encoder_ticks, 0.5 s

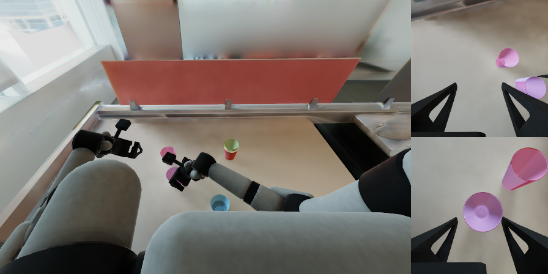R joints -7 1 -55 -90 -10 55 -21, 419 190 85, 21 53 -82, 93 -37 0, 88. L joints 13 46 23 -120 19 63 -36, 499 394 183, 55 -15 -82, -26 -97 0, 89. Torso joints 720. Base. Camera 62 59 706, 70 1 -72, 1 -100 -1
1971,2056,1417,1022,1931,2678,1810,88,2199,2576,2309,680,2264,2761,1643,89,720,0,0,2048

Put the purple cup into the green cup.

1971,1982,1425,1115,1910,2648,1810,88,2199,2576,2309,680,2264,2761,1643,89,720,0,0,2048
